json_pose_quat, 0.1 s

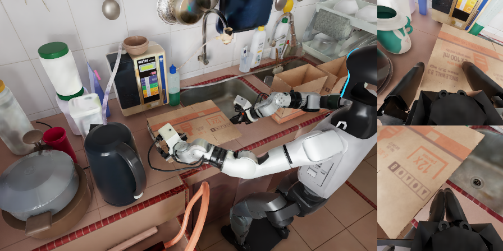R 359 67 71, 65 33 -68, 46 -89 0, 0. L 395 356 90, 83 -11 -55, 3 -97 23, 76. Camera -125 648 747, 58 -43 -69, -59 -81 0
{"right": {"position": [0.359, 0.067, 0.071], "rotation": [0.093, -0.890, -0.215, -0.390], "gripper": 0.000}, "left": {"position": [0.395, 0.356, 0.090], "rotation": [0.098, 0.879, 0.067, 0.462], "gripper": 0.076}}

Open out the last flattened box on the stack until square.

{"right": {"position": [0.358, 0.069, 0.069], "rotation": [0.092, -0.890, -0.218, -0.390]}, "left": {"position": [0.395, 0.338, 0.096], "rotation": [0.109, 0.874, 0.067, 0.468]}}
